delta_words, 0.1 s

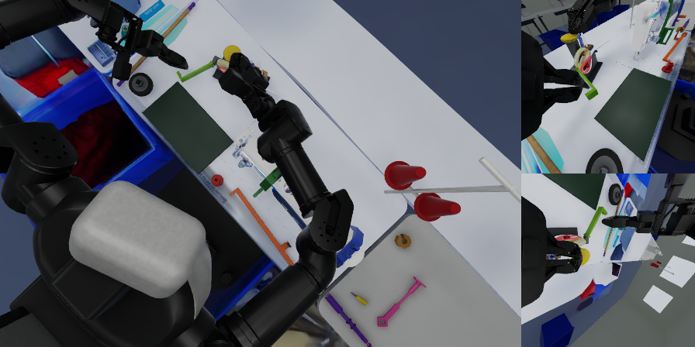R -79 915 413, -37 47 80, 69 -44 57, 0. L -245 986 413, 56 81 -14, -79 58 21, 0. Camera 1104, 0 100 7, 100 0 0

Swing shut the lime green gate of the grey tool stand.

R right 0 open 1 L right 5 down 12 near 12 tipaway 0
